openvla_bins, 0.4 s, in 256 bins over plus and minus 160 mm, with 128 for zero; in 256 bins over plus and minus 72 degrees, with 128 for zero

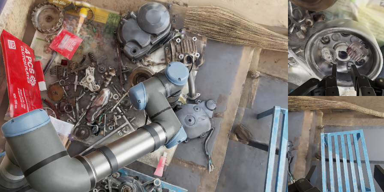R 542 218 1065, 12 -33 94, 97 25 -3, 88. L 61 71 1480, -14 46 88, 98 -4 17, 25. Camera 1532, 0 -16 -99

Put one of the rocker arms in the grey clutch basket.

128 128 128 128 128 128 255 128 115 103 128 128 128 72
